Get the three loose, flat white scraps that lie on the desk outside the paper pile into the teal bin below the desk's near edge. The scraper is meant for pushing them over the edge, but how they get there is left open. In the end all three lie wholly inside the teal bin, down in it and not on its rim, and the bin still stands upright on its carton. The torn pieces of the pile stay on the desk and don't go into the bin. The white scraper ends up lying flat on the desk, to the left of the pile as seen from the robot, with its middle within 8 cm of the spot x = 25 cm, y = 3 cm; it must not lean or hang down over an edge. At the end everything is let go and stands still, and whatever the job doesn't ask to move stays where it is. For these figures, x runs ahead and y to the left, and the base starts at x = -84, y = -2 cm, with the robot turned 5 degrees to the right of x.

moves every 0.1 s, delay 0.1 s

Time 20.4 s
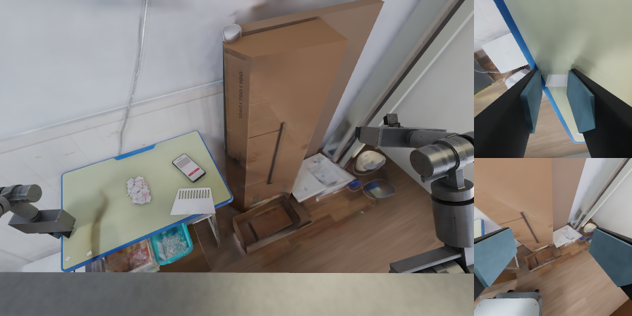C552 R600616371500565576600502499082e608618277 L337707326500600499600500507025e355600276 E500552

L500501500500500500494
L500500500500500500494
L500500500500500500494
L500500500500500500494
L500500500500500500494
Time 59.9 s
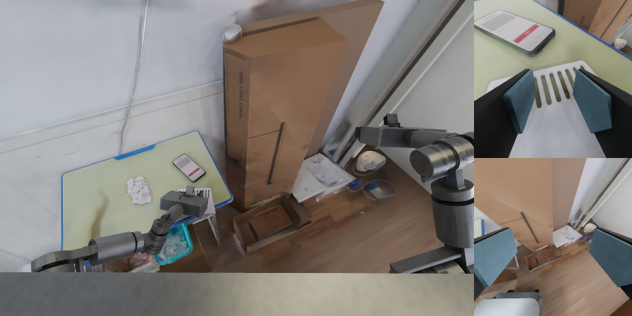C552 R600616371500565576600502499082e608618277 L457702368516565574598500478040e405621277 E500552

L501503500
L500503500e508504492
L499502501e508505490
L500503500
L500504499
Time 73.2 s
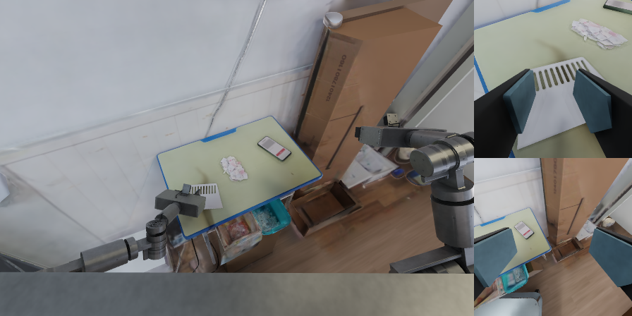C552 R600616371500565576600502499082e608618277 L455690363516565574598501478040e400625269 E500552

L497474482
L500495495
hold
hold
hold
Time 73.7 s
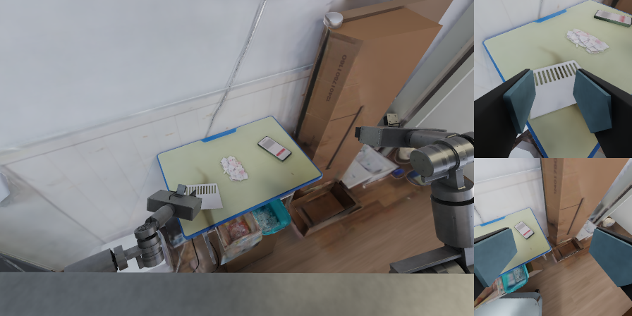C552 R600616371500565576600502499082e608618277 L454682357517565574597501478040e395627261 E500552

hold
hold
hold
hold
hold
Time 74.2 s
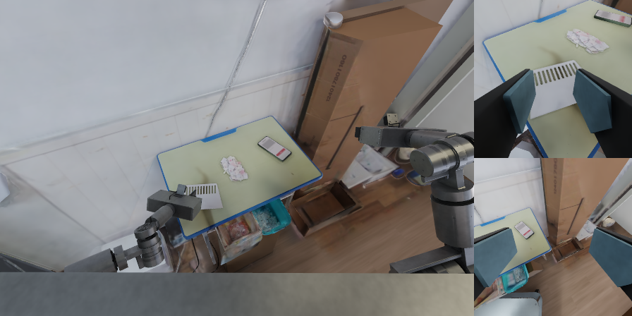C552 R600616371500565576600502499082e608618277 L454682357517565574597501478040e395627261 E500552

hold
hold
hold
hold
hold
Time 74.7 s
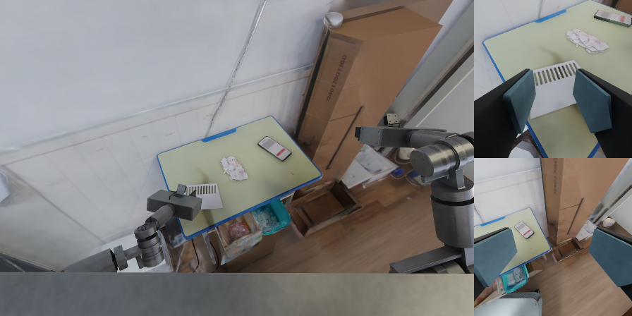C552 R600616371500565576600502499082e608618277 L454682357517565574597501478040e395627261 E500552

done
